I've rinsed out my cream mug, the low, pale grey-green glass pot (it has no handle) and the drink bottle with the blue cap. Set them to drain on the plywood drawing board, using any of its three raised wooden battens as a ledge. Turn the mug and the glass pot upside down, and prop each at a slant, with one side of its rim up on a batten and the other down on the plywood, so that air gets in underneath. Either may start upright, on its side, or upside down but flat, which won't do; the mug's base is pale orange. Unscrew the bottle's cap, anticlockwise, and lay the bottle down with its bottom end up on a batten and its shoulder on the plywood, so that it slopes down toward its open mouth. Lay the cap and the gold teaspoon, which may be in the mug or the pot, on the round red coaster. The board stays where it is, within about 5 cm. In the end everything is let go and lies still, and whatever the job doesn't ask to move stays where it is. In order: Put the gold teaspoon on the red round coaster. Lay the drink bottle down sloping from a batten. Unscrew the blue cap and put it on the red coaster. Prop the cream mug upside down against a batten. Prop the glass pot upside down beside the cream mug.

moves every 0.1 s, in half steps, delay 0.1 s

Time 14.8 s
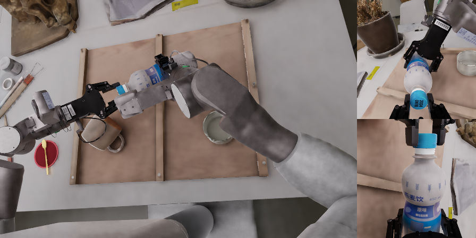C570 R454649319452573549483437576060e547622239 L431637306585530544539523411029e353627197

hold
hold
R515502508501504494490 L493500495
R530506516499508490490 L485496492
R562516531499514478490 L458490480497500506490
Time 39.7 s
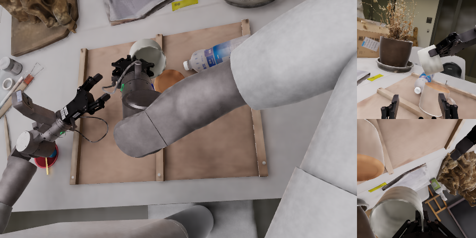C570 R439626322462552576414449492003e536557280 L416641313585485550546478414069e343621205

R434528499529500536498
R454530494521500527498e462592509
R471530492512500516498e488586496
R490520497503502508498
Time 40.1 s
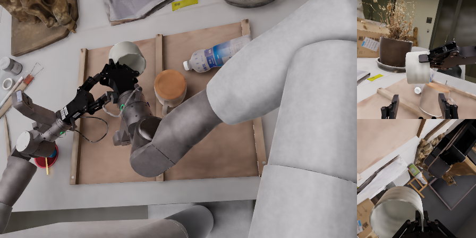C570 R428629322452526584428434479003e527572285 L416641313585485550546478414069e343621205

R498508500
R498496502
R499494504
R500494502
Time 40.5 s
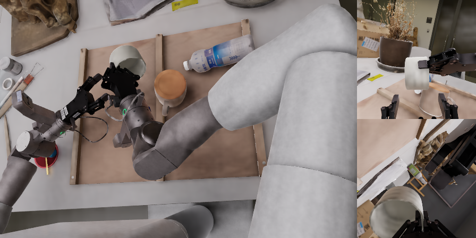C570 R427631322452525584429433480003e527577284 L416641313585485550546478414069e343621206

R500496502
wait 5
L507496507
L517492512
L533484525504500499500
L544480532
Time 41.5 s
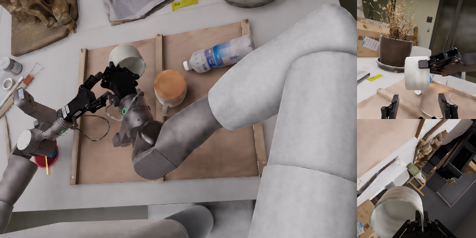C570 R427631322452524585429432480003e527577284 L418641314586485550546479414069e343621207

L546482532
L540486530
L530490520
L518492515
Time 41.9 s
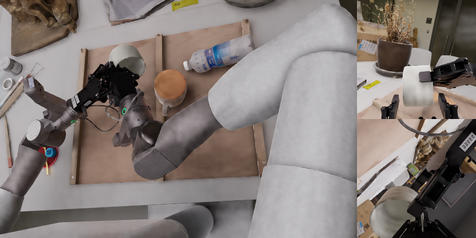C570 R427631322452524585429432480003e527577284 L426638320586484549546479414069e347625211

L507498509500498500460
L503500504500498500460
L502500502500500500460
L502500500500500500460
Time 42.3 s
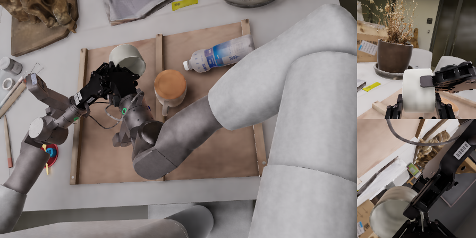C570 R427631322453524585429432480003e527577284 L428638321585484550547480414053e348625212

L502498500500500500460
L502500500500500500460
R500500498500500500527
R500500498500500500527
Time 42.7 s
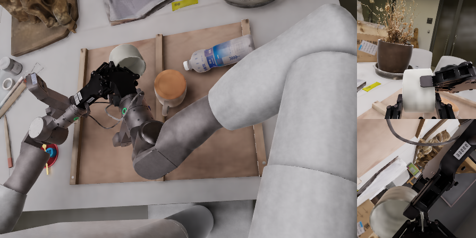C570 R427631322453524585429432480007e527578284 L428638321585484550547480414053e348625212

R500502498500500500521e517526490
R501502496498500500505e524534485
R509506493 L495498505
R508496487 L492500511
